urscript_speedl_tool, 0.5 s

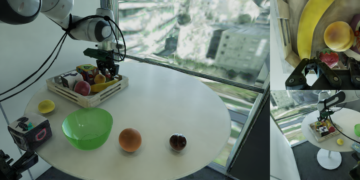R -130 403 833, 1 100 2, -83 -1 56, 57. Camera 430, 2 49 87, 100 -4 0

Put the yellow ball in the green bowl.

speedl(in_tool([0.000, 0.000, -0.001, 0.00, 0.00, 0.00]), a=5)
rq_move(91)
